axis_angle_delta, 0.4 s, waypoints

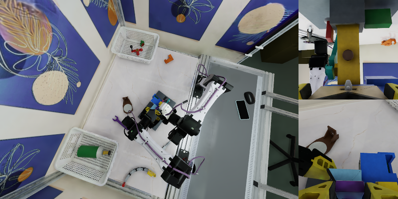R 273 11 215, 83 -32 -46, -35 -94 2, 25. L 292 31 129, -33 -79 -52, 92 -39 1, 67. Camera 293 115 847, 8 -22 -97, -95 -31 -1

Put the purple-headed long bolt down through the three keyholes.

right position: -0.1 -0.4 -0.2; rotation: 0.32 0.24 -0.92 3.2; gripper: 0.0
left position: -0.1 0.0 0.0; rotation: -0.81 -0.56 0.17 0.6; gripper: 2.6
